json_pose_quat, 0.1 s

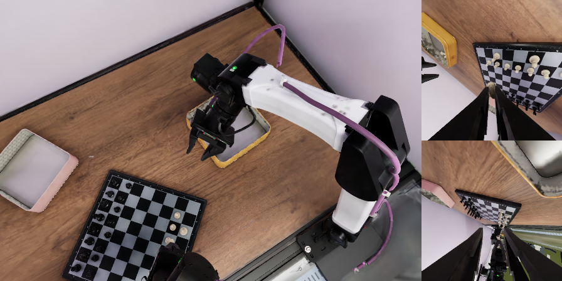R 330 -89 136, -16 65 -75, -75 -57 -33, 33. L 171 65 137, 48 -20 -85, -51 73 -46, 9. Camera 152 -9 750, 29 -19 -94, -52 -86 2
{"right": {"position": [0.330, -0.089, 0.136], "rotation": [0.285, -0.859, 0.367, 0.215], "gripper": 0.033}, "left": {"position": [0.171, 0.065, 0.137], "rotation": [0.202, -0.319, 0.908, -0.182], "gripper": 0.009}}

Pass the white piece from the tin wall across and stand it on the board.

{"right": {"position": [0.355, -0.122, 0.122], "rotation": [0.265, -0.808, 0.486, 0.199], "gripper": 0.030}, "left": {"position": [0.143, 0.089, 0.128], "rotation": [0.085, -0.357, 0.923, -0.118], "gripper": 0.001}}
